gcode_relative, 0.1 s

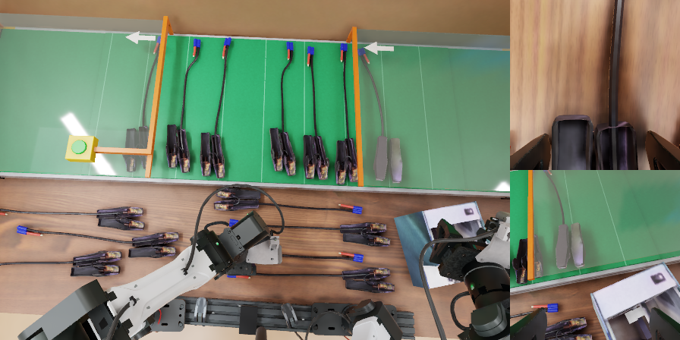R 193 -370 281, 75 -16 -64, -21 -98 0, 67. L 151 3 16, 2 -30 -95, -100 -5 0, 62. Camera 145 3 858, 25 -1 -97, 3 -100 2

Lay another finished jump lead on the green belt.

T2 G91 G1 X-2.0 Y-0.9 Z-0.9 A0.1 B0.2 C-0.3 S59.6
